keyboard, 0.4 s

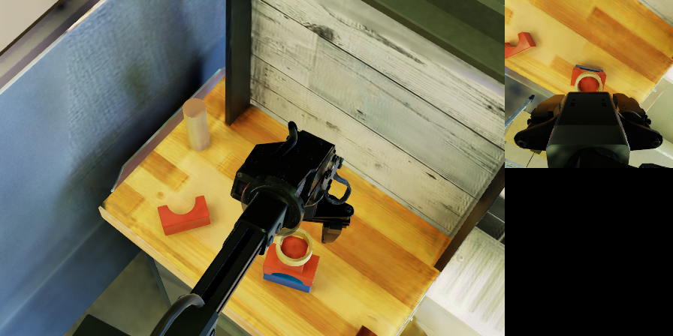R 47 682 275, 0 100 3, 99 0 -12, 51. Camera 843, 0 89 45, 100 0 0

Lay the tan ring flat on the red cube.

esc
